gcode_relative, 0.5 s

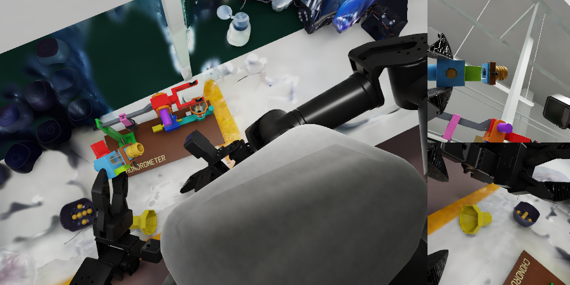R 164 137 114, -12 80 -58, 62 -40 -68, 92. L 285 229 248, 79 -34 51, 34 -45 -82, 36. Camera 145 34 873, 19 -7 -98, -34 -94 0

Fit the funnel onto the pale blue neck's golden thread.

T1 G91 G1 X-3.9 Y25.7 Z-25.8 A0.0 B0.0 C0.0 S92.1
T2 G91 G1 X0.0 Y0.0 Z0.0 A0.0 B0.0 C0.0 S0.0
